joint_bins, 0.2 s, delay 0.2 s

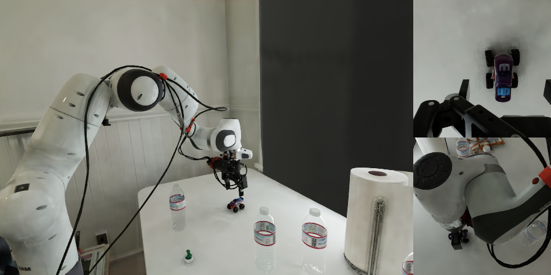R joints 10 32 9 -101 -9 134 14, 635 200 89, 2 -1 -100, -17 99 -1, 88. Camera 199 -548 521, 38 91 -19, 92 -40 -6

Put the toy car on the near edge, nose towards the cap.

128 130 128 129 128 129 128 255
